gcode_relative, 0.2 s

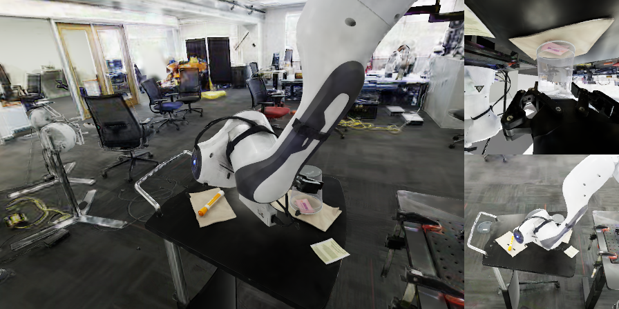R 439 -59 97, -55 -73 -41, 80 -59 -2, 75. Camera 370 540 443, 41 -81 -42, -90 -43 -5

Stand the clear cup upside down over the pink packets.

G91 G1 X0.0 Y0.0 Z0.0 A0.0 B0.0 C0.0 S35.7
